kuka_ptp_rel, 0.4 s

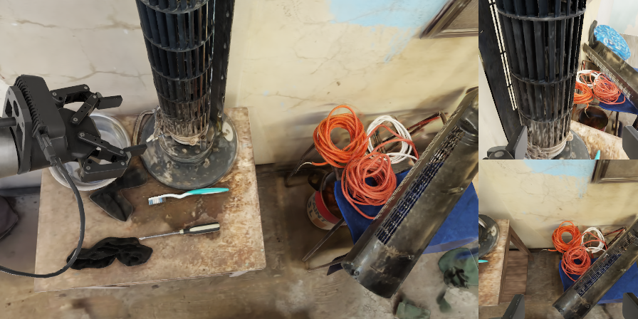R joints -74 -54 -111 -78 84 16, 371 -365 534, 49 1 -87, -1 -100 -2, 88. L joints -69 -99 -120 -48 31 87, 578 142 316, 32 -80 -50, -93 -38 0, 88. Camera 318 45 869, 31 -11 -94, -12 -99 7

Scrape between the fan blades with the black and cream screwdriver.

R: PTP_REL {A1 0.39, A2 -1.77, A3 -0.38, A4 2.00, A5 0.96, A6 -1.72}
L: PTP_REL {A1 0.04, A2 0.03, A3 0.07, A4 0.01, A5 0.08, A6 -0.14}
